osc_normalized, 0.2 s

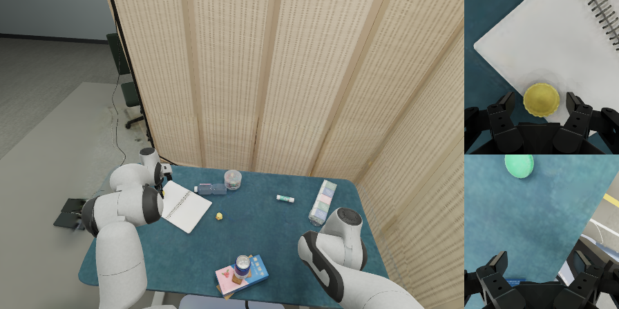R 299 -337 194, 0 -1 -100, -90 -43 0, 85. L 667 420 30, 0 0 -100, -90 -44 0, 66. Camera -74 9 1126, 70 2 -71, 6 -100 3

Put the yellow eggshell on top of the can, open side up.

[0.000, 0.000, 0.000, 0.000, 0.000, 0.000, -1.00, 0.000, 0.000, 0.000, 0.000, 0.000, 0.000, -0.56]
